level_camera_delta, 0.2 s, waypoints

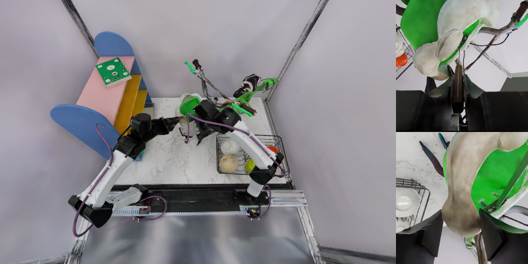R 33 636 440, -33 82 47, -38 -57 72, 56. L -109 603 436, 50 42 76, -26 -77 59, 13. Camera 960, 0 85 52, 100 0 0

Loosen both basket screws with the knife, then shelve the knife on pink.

R500500500500500500459 L500503497500502502487
